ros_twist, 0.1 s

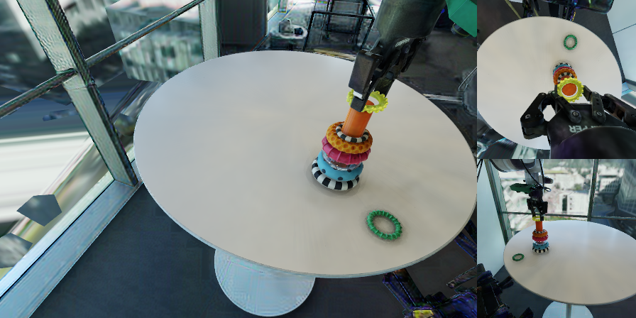R 507 117 205, -1 0 -100, -15 99 0, 64. Camera 277 501 449, 61 -33 -72, -47 -88 1

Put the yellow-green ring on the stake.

twist: {linear: {x: 0.001, y: -0.001, z: -0.025}, angular: {x: 0.00, y: 0.00, z: 0.00}}
gripper: {position: 0.047}
